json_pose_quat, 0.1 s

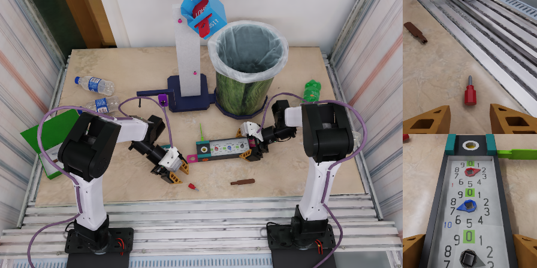R 311 -148 24, -7 83 -55, 100 9 1, 68. L 191 55 50, -48 -72 -50, -83 56 -1, 29. Camera -168 -5 967, 49 0 -87, -2 -100 -1
{"right": {"position": [0.311, -0.148, 0.024], "rotation": [0.348, -0.590, -0.652, -0.324], "gripper": 0.068}, "left": {"position": [0.191, 0.055, 0.050], "rotation": [0.439, 0.407, -0.765, 0.238], "gripper": 0.029}}

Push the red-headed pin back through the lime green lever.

{"right": {"position": [0.307, -0.145, 0.030], "rotation": [0.359, -0.588, -0.646, -0.329], "gripper": 0.027}}
